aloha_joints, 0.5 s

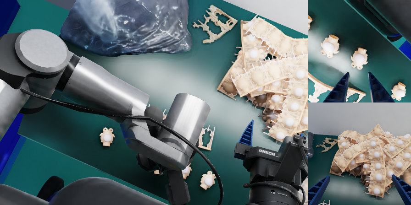R joints 16 -50 29 -133 20 43 -32, 345 -215 188, 82 13 -56, 15 -99 -1, 101. L joints -66 16 -85 -90 -113 -76 -40, 204 -18 74, -17 1 -99, -64 76 12, 30. Camera 169 -17 1073, 15 7 -99, 41 -91 0
[-1.160, 0.286, -1.490, -1.564, -1.976, -1.334, -0.700, 0.30, 0.272, -0.871, 0.503, -2.326, 0.349, 0.756, -0.563, 1.00]

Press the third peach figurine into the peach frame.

[-1.251, 0.190, -1.599, -1.470, -1.884, -1.298, -0.429, 0.29, 0.272, -0.871, 0.503, -2.326, 0.349, 0.756, -0.563, 1.00]
